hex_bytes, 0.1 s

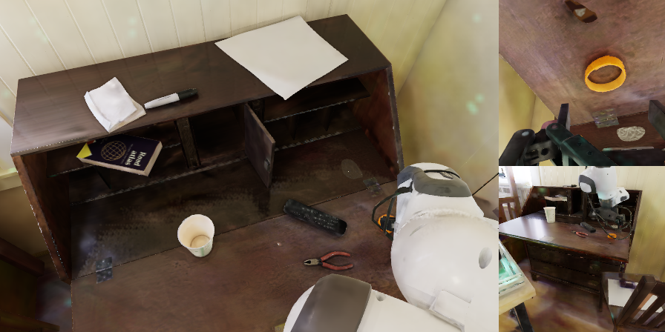R 396 779 350, -1 85 52, -100 0 -2, 79. Camera 837, 0 83 56, 100 0 0

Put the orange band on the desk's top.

80A8018258008008001E2
